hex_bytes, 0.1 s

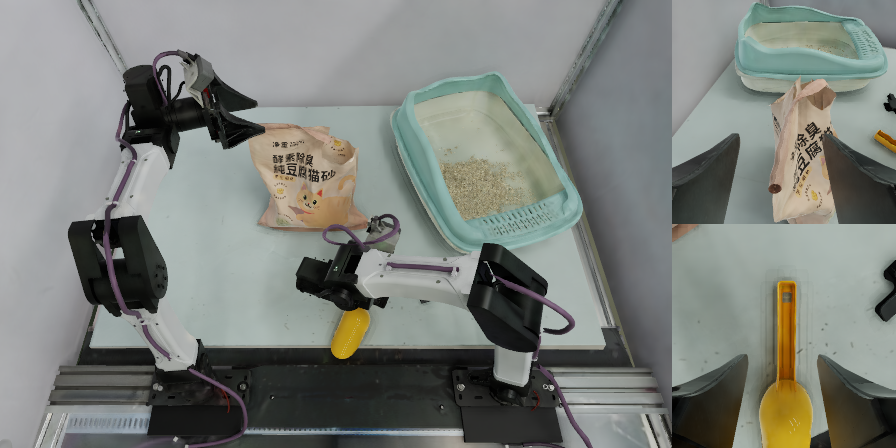R 48 865 377, 31 72 62, 89 1 -45, 58. L -177 633 626, 96 3 29, 29 0 -96, 67. Camera 949, -2 86 51, 100 3 0

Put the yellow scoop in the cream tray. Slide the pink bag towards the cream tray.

8008008007FA8057FF589800800800800800800401
